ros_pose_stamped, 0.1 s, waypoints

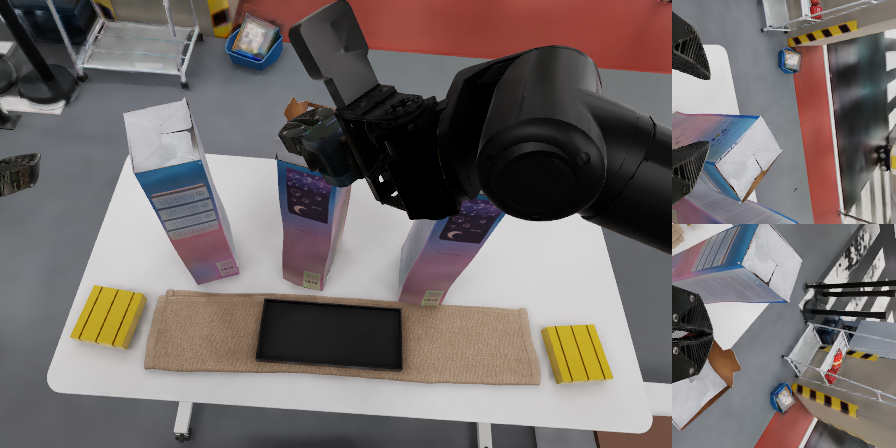R 548 29 501, 66 44 -60, 63 -77 13, 0. L 495 351 502, 78 -27 -57, -32 -95 1, 59. Camera 156 2 937, 50 -5 -86, -1 -100 5
right_pose: {position: {x: 0.5477, y: 0.0291, z: 0.5008}, orientation: {x: -0.833, y: -0.327, z: -0.436, w: 0.094}}
right_gripper: {position: 0.0000}
left_pose: {position: {x: 0.4955, y: 0.3512, z: 0.5017}, orientation: {x: 0.875, y: -0.143, z: 0.457, w: 0.078}}
left_gripper: {position: 0.0586}

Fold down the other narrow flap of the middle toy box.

right_pose: {position: {x: 0.5238, y: 0.0430, z: 0.4906}, orientation: {x: -0.846, y: -0.306, z: -0.427, w: 0.090}}
right_gripper: {position: 0.0001}
left_pose: {position: {x: 0.4955, y: 0.3503, z: 0.5018}, orientation: {x: 0.876, y: -0.142, z: 0.455, w: 0.078}}
left_gripper: {position: 0.0605}
